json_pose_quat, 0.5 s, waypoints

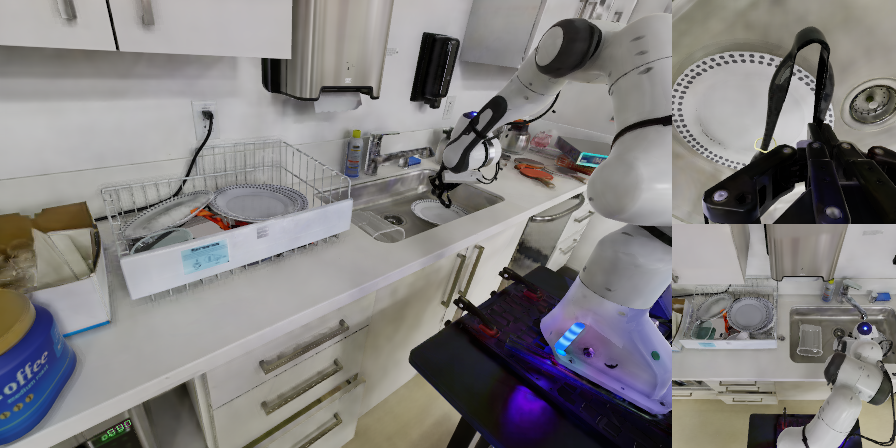R 615 -357 170, 26 -20 -95, 57 82 -2, 7. Camera -38 701 669, 66 -56 -50, -60 -79 9
{"arm": {"position": [0.615, -0.357, 0.170], "rotation": [0.154, 0.291, 0.943, -0.057], "gripper": 0.007}}

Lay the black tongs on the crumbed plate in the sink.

{"arm": {"position": [0.666, -0.446, 0.119], "rotation": [0.165, 0.367, 0.913, -0.073], "gripper": 0.000}}
